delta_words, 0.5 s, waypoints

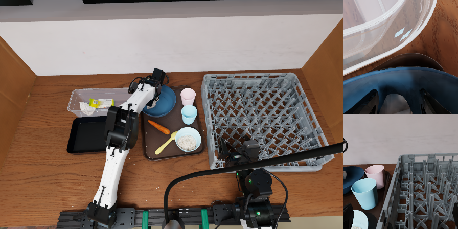R 225 649 263, -12 8 99, 99 7 12, 91. L -150 811 573, -36 84 42, 35 -29 89, 37. Camera 849, -1 87 50, 100 1 0

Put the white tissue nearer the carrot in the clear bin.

R right 0 tipaway 0 L right 16 up 56 near 6 tipaway 2 ccw 1 tipright 1 close 7
